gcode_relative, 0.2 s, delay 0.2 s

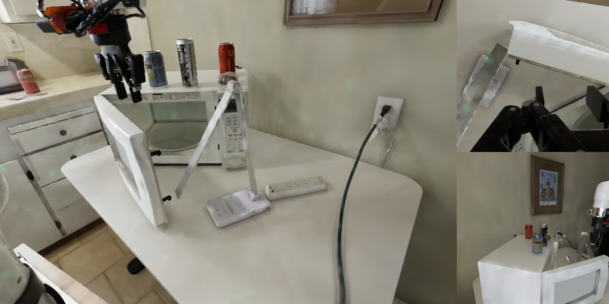R 369 57 372, 4 1 -100, 11 99 1, 52. Camera 12 -407 519, 75 43 -50, 47 -88 -5

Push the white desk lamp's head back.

G91 G1 X25.1 Y-47.4 Z14.2 A-0.2 B-0.1 C-6.7 S88.6
